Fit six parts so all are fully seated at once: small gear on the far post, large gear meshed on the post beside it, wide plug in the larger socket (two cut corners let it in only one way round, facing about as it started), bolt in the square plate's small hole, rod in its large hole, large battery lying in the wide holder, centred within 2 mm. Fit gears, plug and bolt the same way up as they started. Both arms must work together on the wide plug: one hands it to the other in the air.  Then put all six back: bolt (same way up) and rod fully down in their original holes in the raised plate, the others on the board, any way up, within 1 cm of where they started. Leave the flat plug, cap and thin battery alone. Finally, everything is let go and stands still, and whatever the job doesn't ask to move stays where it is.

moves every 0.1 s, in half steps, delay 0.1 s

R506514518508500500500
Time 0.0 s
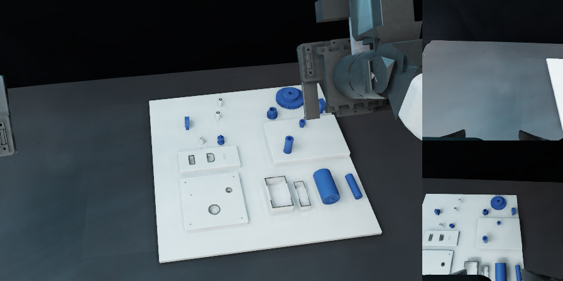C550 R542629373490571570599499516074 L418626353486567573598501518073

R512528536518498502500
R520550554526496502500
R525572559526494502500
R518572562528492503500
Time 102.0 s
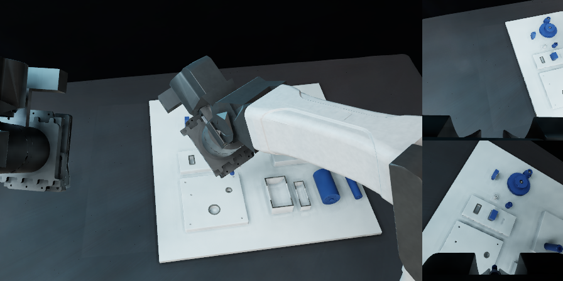C550 R503657367491584553582476552009 L442638346507579561599499490030

R498558508496502499491
R497556505
R497552505
R496548507496502499491
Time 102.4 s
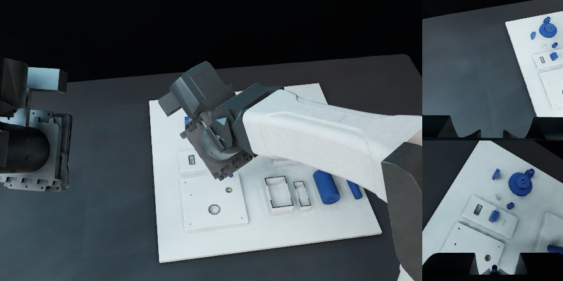C550 R503661368491584553582476552009 L442638346507579561599499490030

R496548507
R499544506
R501542504494502499491
R501542502
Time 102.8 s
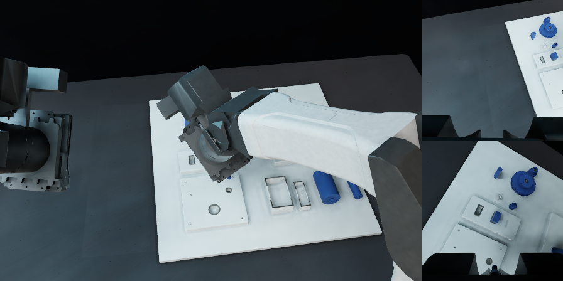C550 R502663369491585552582476552009 L442638346507579561599499490030

R502542500494502499491
R502540500
R502538500
R502538500
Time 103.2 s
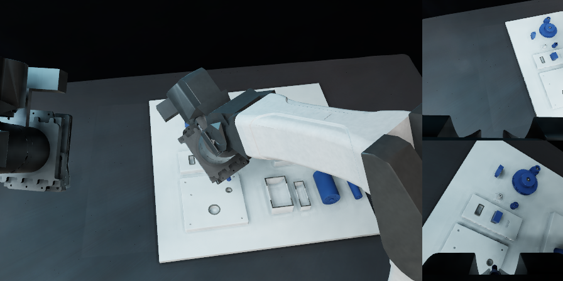C550 R502664369492585552582476553009 L442638346507579561599499490030

R502538499
R502536499495502497491
R502536499495502497491
R504534499
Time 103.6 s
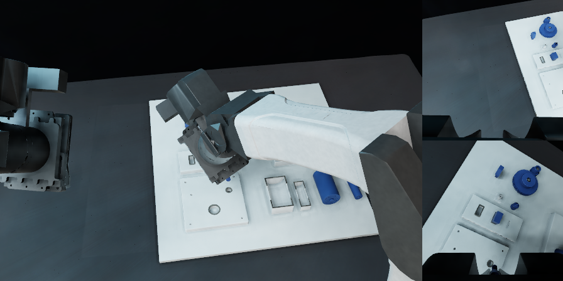C550 R502665369492585552582476553009 L442638346507579561599499490030

R504530501
R504524499
R502516499
R502508500
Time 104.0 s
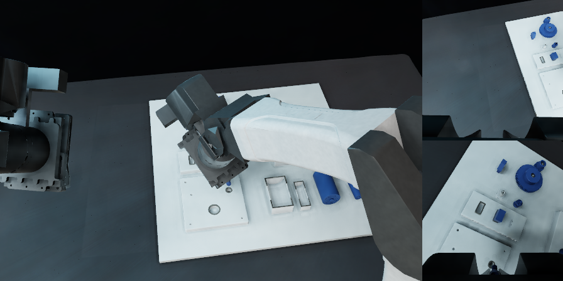C550 R502668369493586550581476553009 L442638346507579561599499490030

hold
hold
hold
hold
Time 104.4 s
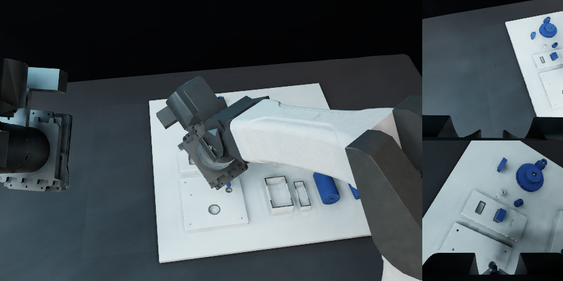C550 R502669369493586550582476553009 L442638346507579561599499490030

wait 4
R502506499
R502512499498500500491
R502516499496500499491
R502516500
R500512500496500499491
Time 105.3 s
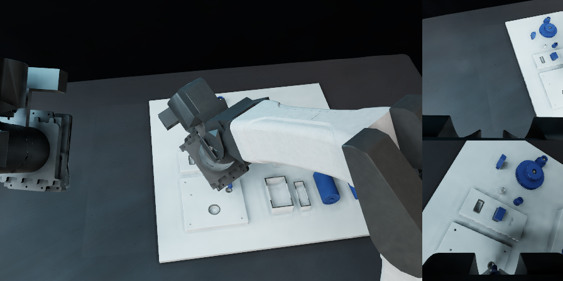C550 R503671369494587549582476552009 L442638346507579561599499490030

R498508500
R498504500
hold
hold
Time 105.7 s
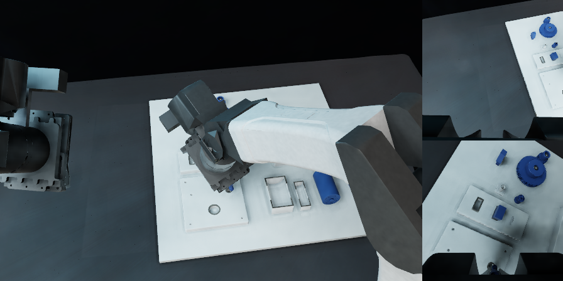C550 R503672369495587549582476552009 L442638346507579561599499490030

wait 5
R490500498500496500491
R485500494
R485500494502494500491
R485500494
R483500492
R486502490
R490504491
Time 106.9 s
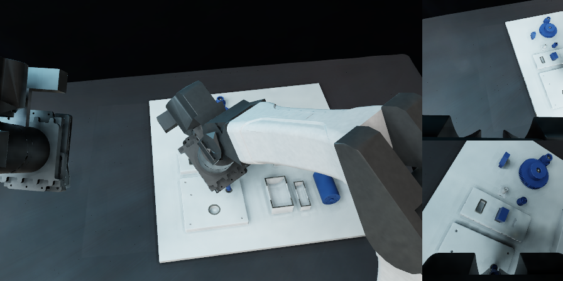C550 R502672369494587549581476553009 L442638346507579561599499490030

R495504495499498498491
R497506495
R499506498
R502508499
R500508498
R500508498
R499508496
R499508496
R497508495
R497508495
R499508498
R500508498
R500508498
R500506498
R500506498
R500506498
R500506498
R497502495
R494498492
R488500489498496500491
R483500486
R485500486
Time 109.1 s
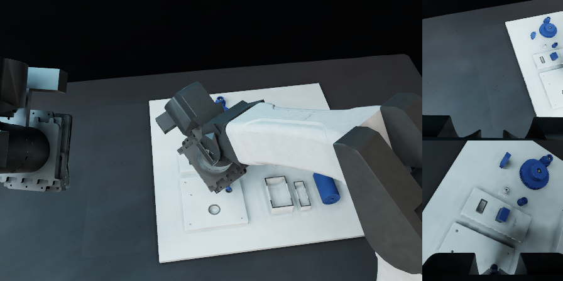C550 R502672369494587549581475553009 L442638346507579561599499490030

R485502486
R488504489
R490504491
R496506493496498501491
R499506496496500501491
R499506496
R499506496
R499506496
R497506495
R497506495
R497506495
R497506495
R497506495
R497506495
R497506495
R497506495
R497506495
R497506495
R496502493
R492498490497498503491
R487498487497496503491
R483498484497494503491
R481498483497494503491
R481500483497494503491
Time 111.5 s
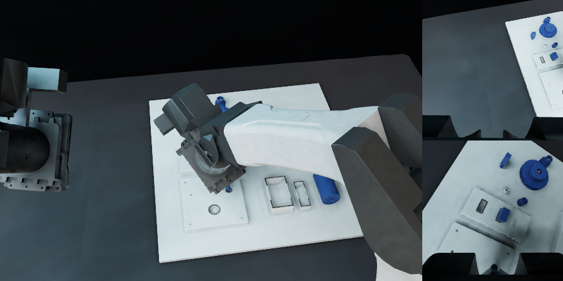C550 R502672369495586550580473554009 L442638346507579561599499490030

R483500484495496503491
R485502486495496503491
R486504488495498503491
R492504492495498503491
R497504495495500503491
R500506498495502503491
R500506498495502503491
R499504496495500503491
R497504495495500503491
R497506495495500503491
R497506495495500503491
R497506495495500503491
R497506495495500503491
R497504495495500503491
R497504495495500503491
R497506495495500503491
R497504495495500503491
R497506495495500503491
R497504495495500503491
R499490498498500501491
R500476500500500500491
R500464500
R500452500
R500442500
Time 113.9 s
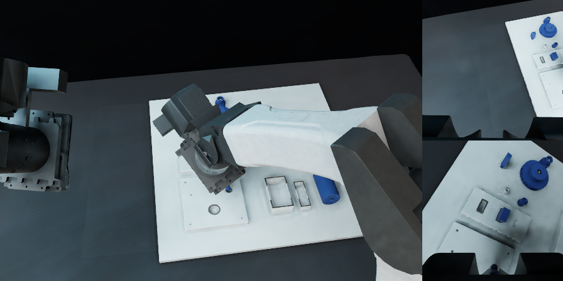C550 R502672368496587550580473554009 L442638346507579561599499490030

R500430502
R499436504
R501442504
R501450502
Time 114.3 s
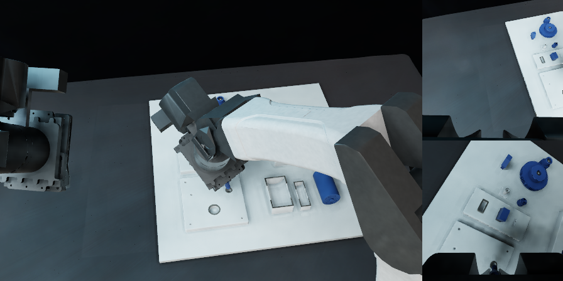C550 R502670368496588548579473555009 L442638346507579561599499490030

R501450504
R501450506505502503491
R498448508507502504491
R498452508507502504491
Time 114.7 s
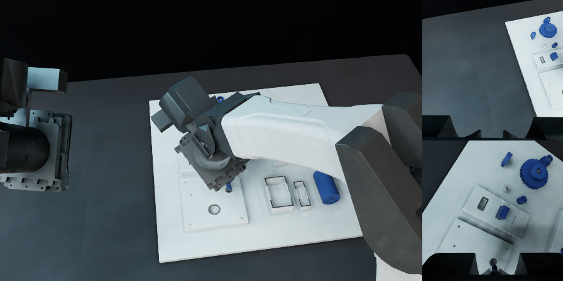C550 R502669368497588547579473555009 L442638346507579561599499490030

R501462504507502504491
R502474500
R502486500
R502496500
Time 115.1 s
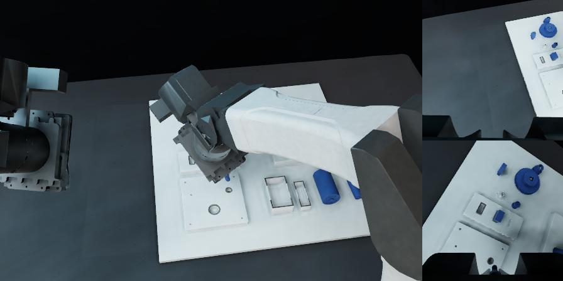C550 R502664368495587549580474554009 L442638346507579561599499490030

hold
hold
R507476496504502507491
R515452487509504514491
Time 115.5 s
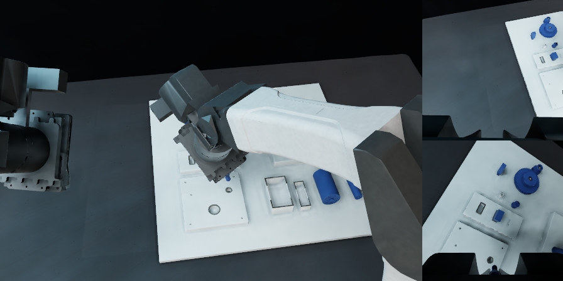C550 R502663368495587549580474554009 L442638346507579561599499490030

R514474491507504514491
R512514495500504508491
R509562496492502500491
R505582497489502495491
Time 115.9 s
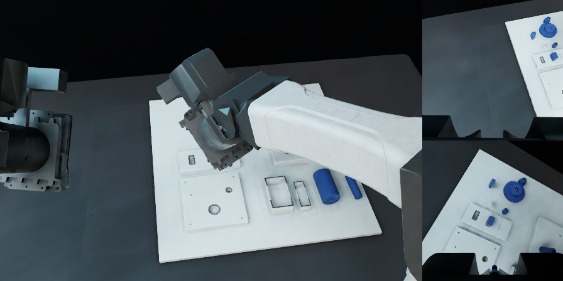C550 R503655369490583556583475551009 L442638346507579561599499490030

R500572498488500497491
R495566503490500498491
R495560505492500500491
R495562505492500498491
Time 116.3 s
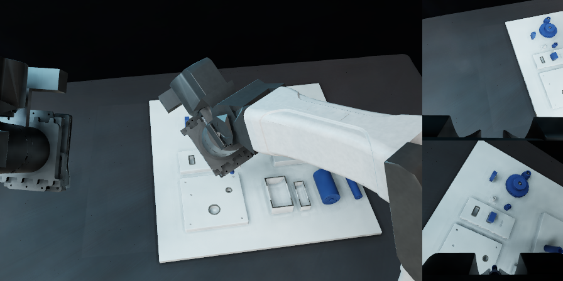C550 R503659369491584554582475551009 L442638346507579561599499490030

R496560501492500498491
R499560498492500498491
R499560498492500498491
R501560496491500496491
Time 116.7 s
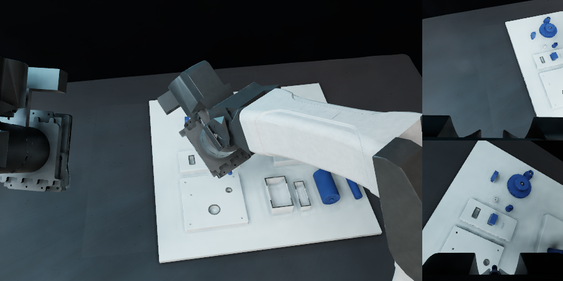C550 R503661370492584554582475551009 L442638346507579561599499490030

R501560496491500496491
R501556494491500496491
R501552494492500498491
R501548494492500498491
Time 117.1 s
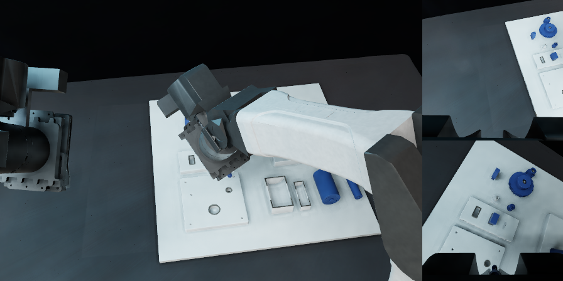C550 R503663370492585553582475552009 L442638346507579561599499490030

R501548494492500498491
R501548494492500498491
R501548494492500498491
R504542493492500498491
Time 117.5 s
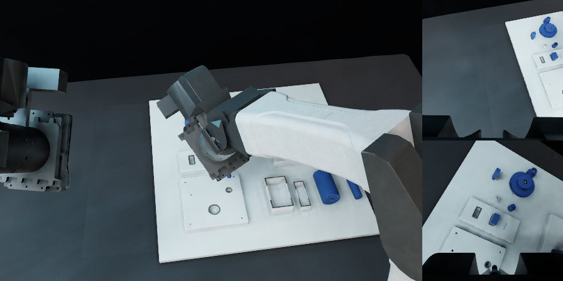C550 R502665370492585552582475552009 L442638346507579561599499490030

R503526497
R500506502
R495496505
R497496503
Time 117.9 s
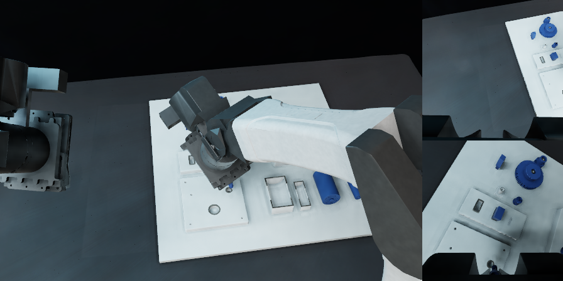C550 R503670369493587550582476552009 L442638346507579561599499490030

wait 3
R499504498499500498491
R497508497
R497512497497498497491
R497514497
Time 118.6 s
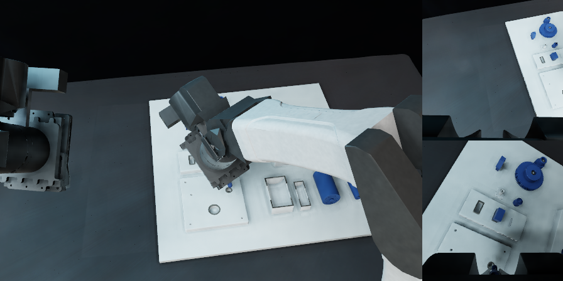C550 R503670369493587550582477552009 L442638346507579561599499490030

R497512497
R495510497499498498491
R495508497
R497508497
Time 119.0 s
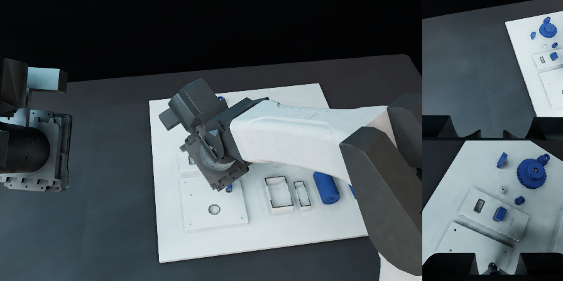C550 R503672369494587549582477553009 L442638346507579561599499490030

R498504500
hold
R498504500
R496504499
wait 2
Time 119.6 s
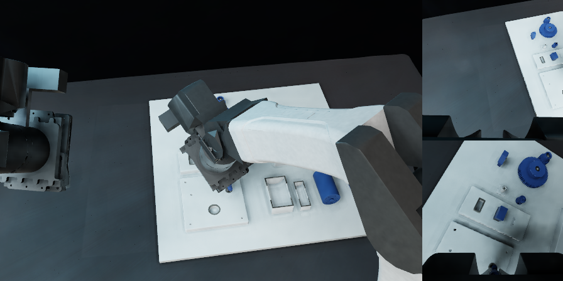C550 R503672369494587548582476553009 L442638346507579561599499490030

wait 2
R495500497
R489500493500496498491
R488500491
R486500490498496500491
R489500493
